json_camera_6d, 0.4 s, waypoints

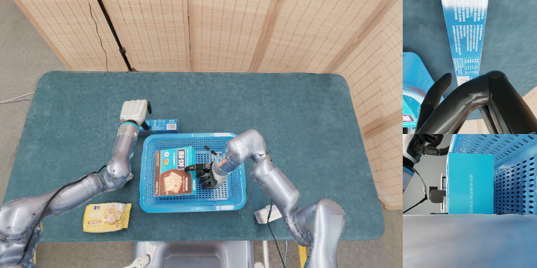R -42 130 775, -90 -20 39, 31 34 89, 48, tips -21 91 121, -34 131 136, -34 78 85, -46 79 69, -62 78 62. L -197 -53 840, 48 24 84, -3 -96 29, 52, tips 22 91 121, 39 134 134, 37 79 83, 48 81 66, 63 82 57. Camera 856, 2 -38 -93
{"right": {"position": [-0.042, 0.130, 0.775], "rotation": [0.310, -0.919, 0.241, 0.308, 0.338, 0.889], "gripper": 0.048, "thumb": [-0.021, 0.091, 0.121], "index": [-0.034, 0.131, 0.136], "middle": [-0.034, 0.078, 0.085], "ring": [-0.046, 0.079, 0.069], "little": [-0.062, 0.078, 0.062]}, "left": {"position": [-0.197, -0.053, 0.840], "rotation": [-0.877, 0.165, 0.451, -0.030, -0.956, 0.290], "gripper": 0.052, "thumb": [0.022, 0.091, 0.121], "index": [0.039, 0.134, 0.134], "middle": [0.037, 0.079, 0.083], "ring": [0.048, 0.081, 0.066], "little": [0.063, 0.082, 0.057]}}

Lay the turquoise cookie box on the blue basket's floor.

{"right": {"position": [-0.043, 0.136, 0.787], "rotation": [0.311, -0.918, 0.245, 0.305, 0.341, 0.889], "gripper": 0.034, "thumb": [-0.021, 0.091, 0.121], "index": [-0.034, 0.131, 0.136], "middle": [-0.034, 0.078, 0.085], "ring": [-0.046, 0.079, 0.069], "little": [-0.062, 0.078, 0.062]}, "left": {"position": [-0.197, -0.053, 0.840], "rotation": [-0.877, 0.164, 0.451, -0.030, -0.957, 0.290], "gripper": 0.058, "thumb": [0.022, 0.091, 0.120], "index": [0.039, 0.134, 0.134], "middle": [0.037, 0.079, 0.083], "ring": [0.048, 0.081, 0.066], "little": [0.063, 0.082, 0.057]}}
